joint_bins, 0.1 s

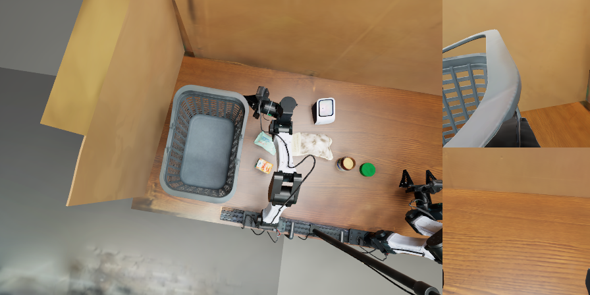R joints -43 98 18 63 -50 -14, 331 -381 123, 97 15 -17, 15 -99 -1, 98. L joints 5 116 85 25 -75 1, 488 447 297, 19 98 -2, 98 -19 -8, 0. Camera 129 475 1315, 14 2 -99, 16 -99 0

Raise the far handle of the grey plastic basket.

128 128 128 128 128 128 255 128 116 123 123 129 129 0
